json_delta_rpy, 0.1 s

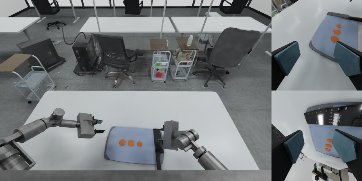R 434 -160 116, 39 34 -86, -92 15 -36, 55. L 489 235 125, 25 -72 -65, -94 -35 2, 66. Base. Camera 71 0 919, 69 0 -73, 0 -100 0

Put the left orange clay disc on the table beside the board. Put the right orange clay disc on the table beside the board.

{"right": {"position": {"x": -0.4, "y": 1.9, "z": -3.4}, "rotation": {"roll": 0.2, "pitch": 0.9, "yaw": -0.4}, "grip": 0.65}, "left": {"position": {"x": 1.6, "y": -3.5, "z": -0.3}, "rotation": {"roll": 0.0, "pitch": 0.0, "yaw": -1.2}, "grip": 0.80}}
